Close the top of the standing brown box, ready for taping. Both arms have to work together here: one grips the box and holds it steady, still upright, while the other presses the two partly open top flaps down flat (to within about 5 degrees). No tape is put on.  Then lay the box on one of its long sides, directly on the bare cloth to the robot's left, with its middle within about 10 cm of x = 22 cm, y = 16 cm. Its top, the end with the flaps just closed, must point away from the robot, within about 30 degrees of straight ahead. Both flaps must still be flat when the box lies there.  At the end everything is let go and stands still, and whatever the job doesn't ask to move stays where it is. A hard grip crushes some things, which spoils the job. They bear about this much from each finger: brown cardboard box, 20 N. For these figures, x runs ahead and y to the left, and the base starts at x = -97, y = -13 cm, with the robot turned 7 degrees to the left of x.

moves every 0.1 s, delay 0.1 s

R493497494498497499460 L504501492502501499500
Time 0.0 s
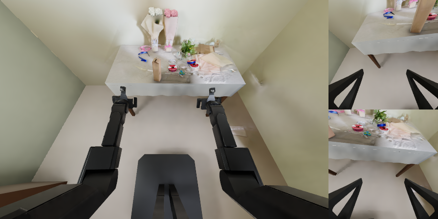C560 R576630351510554584599487497099e581605234 L438629353489553584599517503099e434604235

R485496486496493499460 L507500483504502499500
R476487482497489498460 L511503472505502498500
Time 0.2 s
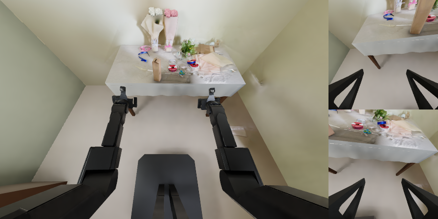C560 R574629350507556582599487500065e581605233 L439628351489550586599517502099e434605232

R474487475496487497460 L515504467506503497500
R477488476496488497474 L516502470505503496500
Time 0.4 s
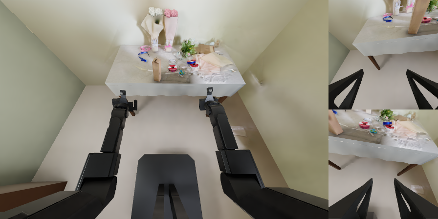C560 R568627346501560580598485509034e582605231 L441629345491546588599516502099e434605226

R476487477496488497490 L516499471505503497500
R473486477496487498500 L516497471507503497500
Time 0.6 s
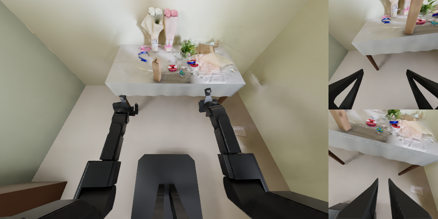C560 R564625342497563578597484517023e584605229 L443629340493543590599515501099e435605220

R475487477497488498500 L517500471506503497500
R476488477496488498500 L517503469505503496500
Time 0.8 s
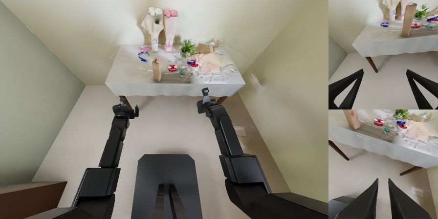C560 R558622338491565576595484525023e585604228 L445629334495538592599514500099e435604214

R474488475495487498500 L518500469506503496500
R476487477496488497500 L517500470505503497500
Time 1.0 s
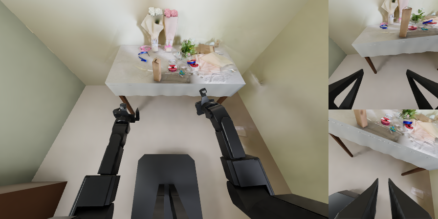C560 R553619334486568572593484534023e586604227 L447629329497533594599512499099e436604208

R475487476496487497500 L519501470505503497500
R473488475496486498500 L520500470507504497500
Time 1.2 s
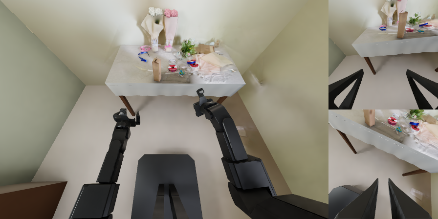C560 R548617330481571568589484542023e587604227 L448629324498529596599511499099e437602202

R476488478496488498500 L521501470505504496500
R476488477496488498500 L521503469504504496500
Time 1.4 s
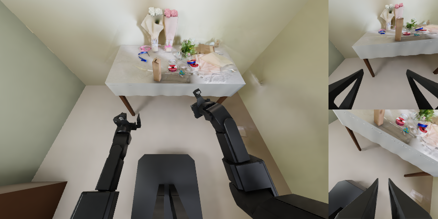C560 R544615326477574564586484549023e588603228 L451629318500525597599510497099e438601197

R473486477496487498500 L521500470506504497500
R476486479497488498500 L521502471505504497500
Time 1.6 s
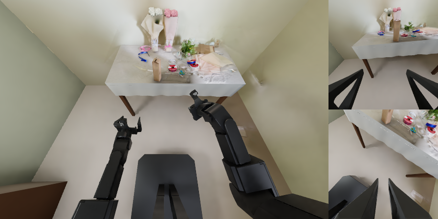C560 R538613320473577558581486557023e588603228 L453628313502519598600508496099e438599192

R475484481498488498500 L521503470505504496500
R474483480497487498500 L521501469505504496500
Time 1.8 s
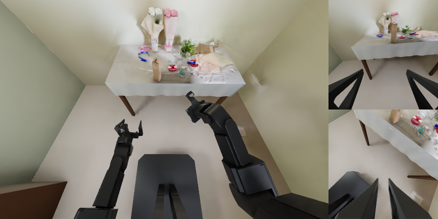C560 R534611317470579553577487563023e588603230 L455628308504514599600507495099e439597188

R473484481497487499500 L521504469504504497500
R473483482497488499500e505497521 L521503469504504497500
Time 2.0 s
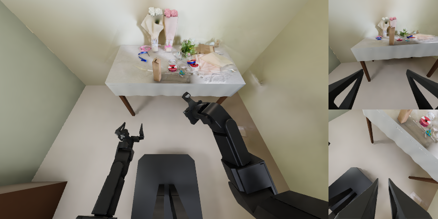C560 R530608313467582547571488570023e588603232 L458628302506510599600506493099e440595184

R471483479496487499500e506495525 L521503469505504497500
R474484480498486498500 L520505470504504497500
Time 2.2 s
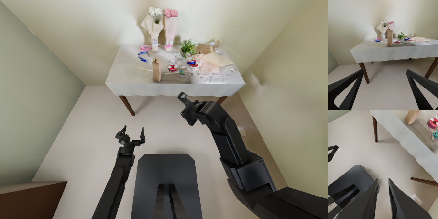C560 R523605308463584541564491576023e588603237 L460627297508504600600505492099e440593180

R477486481498488497500 L520508468503504497500
R474487478496487498500e534471559 L521506467504504497500
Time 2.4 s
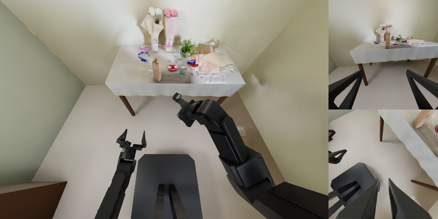C560 R518602305461585536560494580023e590600244 L462627291510499599599505490099e441591177

R477486480498485496500e536463567 L520507469503503496500
R484488482499487494500 L519507471502503496500
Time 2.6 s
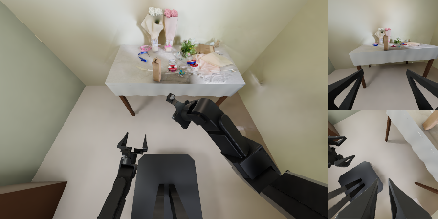C560 R514599302460587530552494585023e596594256 L465628285512495599599503489099e441590174

R480491479497488498500 L517505474503503497500
R482493481498489498500 L516505477502503498500
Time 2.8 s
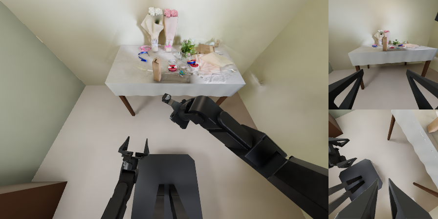C560 R508596298458588525545496589023e598589266 L467628281513491599599503487099e442588172

R489495487498493498500e502477533 L514506480500503498500
R492496489499493498500e502480528 L512504484501502498500
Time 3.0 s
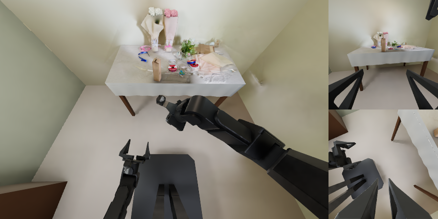C560 R505595295458588521542498591023e597585273 L469628278514490598599502486099e442587171

R495497492500494498500 L511503486
R496499491499495499500 L511504488500502498500
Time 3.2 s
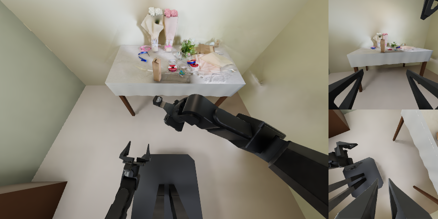C560 R504594294458589520539498592023e597582276 L469629276514488598599502486099e443587170

R494499492498496499500e499486517 L511502488501502498500
R494498492499496499500e500481522 L510503489
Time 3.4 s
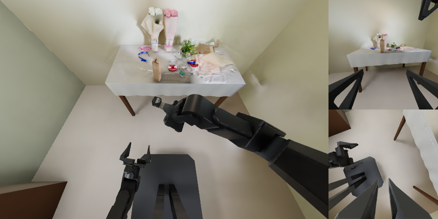C560 R503594293459590516537501593023e597580280 L470628275515486598599502485099e443586169

R495496495501495499500 L511503489499502498500
R495498492499496500500 L511503489500502498500
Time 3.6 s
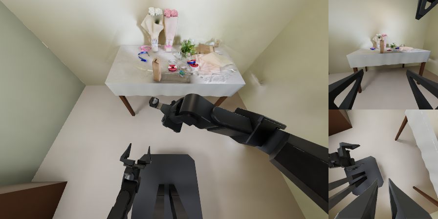C560 R502593293459589517535498594023e596577283 L470629273515486598599502485099e443586169

R496500493498497500500e499486515 L510502491
R497501494e500486514 L508503494
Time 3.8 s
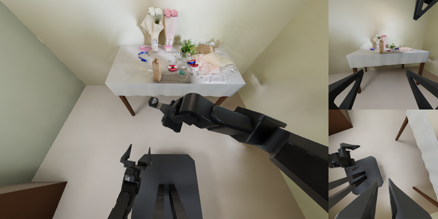C560 R501593291458590513534502594023e596575285 L471629272516485598599502484099e443586169

R501499499502498498500 L508502495
R502502498 L507501496
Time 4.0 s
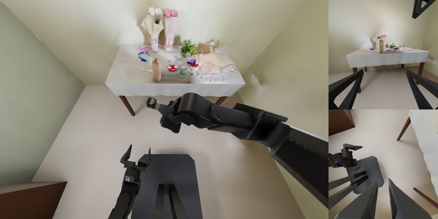C560 R501592292458590515533500594023e596573287 L471629272516486598599502484099e443586169

R501503497 L508501496
R501503496 L508501496
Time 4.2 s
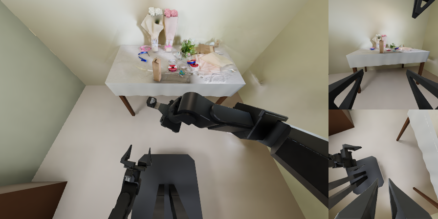C560 R501592292459590515533500594023e596573288 L472629272516486598599501484099e443586168

R501502497 L505501497
R501502498 L502501498
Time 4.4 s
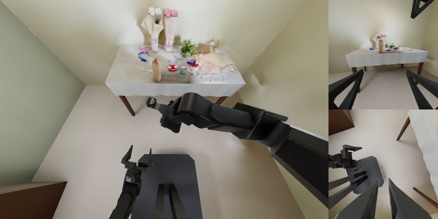C560 R501592291458590515532500595023e596573288 L473629271516486598599501484099e443586168

R501502499
R501502499
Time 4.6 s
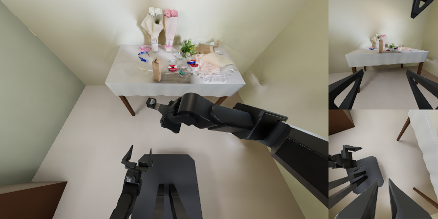C560 R501592291459590515532500595023e596573287 L473629271516486598599501484099e443586168

R501502499
hold
hold
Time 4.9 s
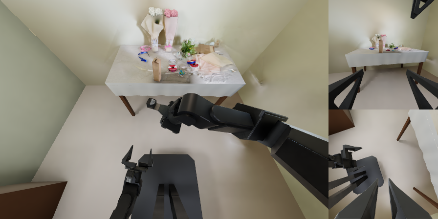C560 R501592291459590514532500595023e596573287 L473629271516486598599501484099e443586168

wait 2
B505500500
B510501499
B515502498
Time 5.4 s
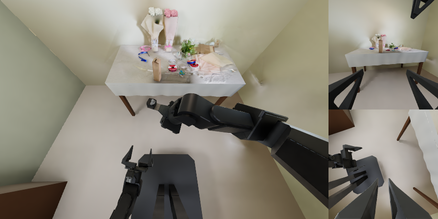C560 R501592291459590514532500595023e596573287 L473629271516486598599501484099e443586168

B519502498
B520503498
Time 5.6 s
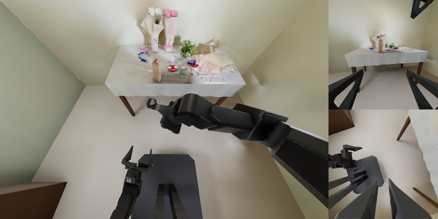C560 R501592291459590514532500595023e596573287 L473629271516486598599501484099e443585168

B521503498
B521504498
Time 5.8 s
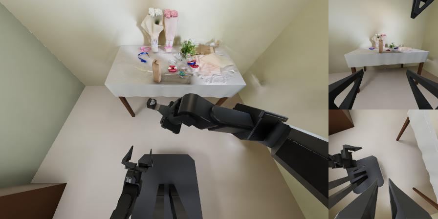C560 R501592291459590514532500595023e596573287 L473629271516486598599501484099e443585168

B521504497
B521504497
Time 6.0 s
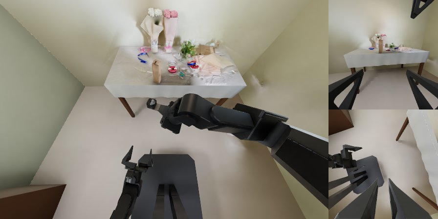C560 R501592291459590514532500595023e596573287 L473629271516486598599501484099e443585168

B520504497
B520504497
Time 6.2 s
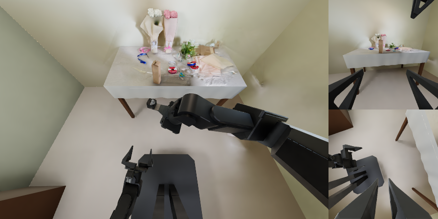C560 R501592291459590514532500595023e596573287 L473629271516486598599501484099e443585168

B520504497
B520503498
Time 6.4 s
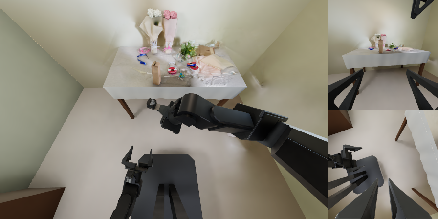C560 R501592291459590514532500595023e596573287 L473629271516486598599501484099e443585168

B521503498
B521503497
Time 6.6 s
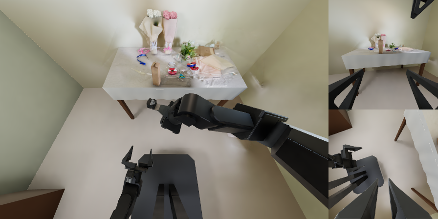C560 R501592291459590514532500595023e596573287 L473629271516486598599501484099e443585168

B521504497
B521504497
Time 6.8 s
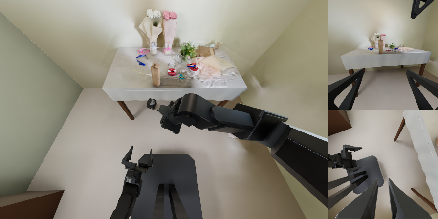C560 R501592291459590514532500595023e596573287 L473629271516486598599501484099e443585168

B520504497
B520504497
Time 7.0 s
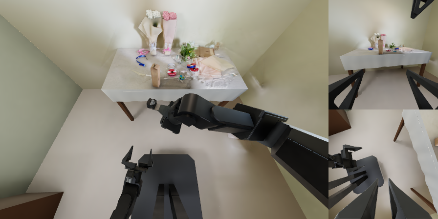C560 R501592291459590514532500595023e596573287 L473629271516486598599501484099e443585168

B520504497
B520504498
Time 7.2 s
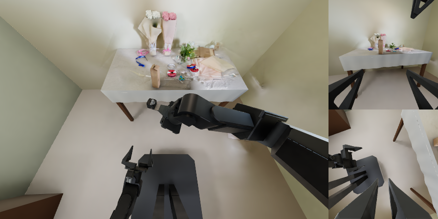C560 R501592291459590514532500595023e596573287 L473629271516486598599501484099e443585168

B521504498
B521504497
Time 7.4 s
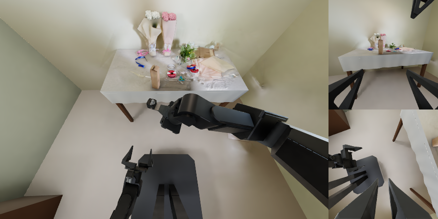C560 R501592291459590514532500595023e596573287 L473629271516486598599501484099e443585168

B521504497
B521504497
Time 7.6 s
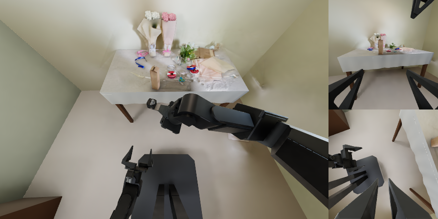C560 R501592291459590514532500595023e596573287 L473629271516486598599501484099e443585168

B520504497
B520504497
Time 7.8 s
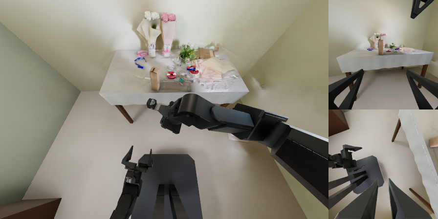C560 R501592291459590514532500595023e596573287 L473629271516486598599501484099e443585168

B520504497
B520504497
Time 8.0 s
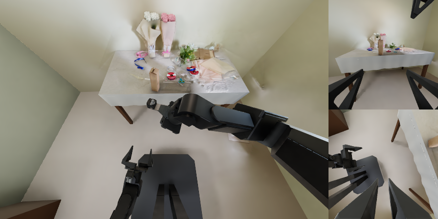C560 R501592291459590514532500595023e596573287 L473629271516486598599501484099e443585168

B521504498
B521504498
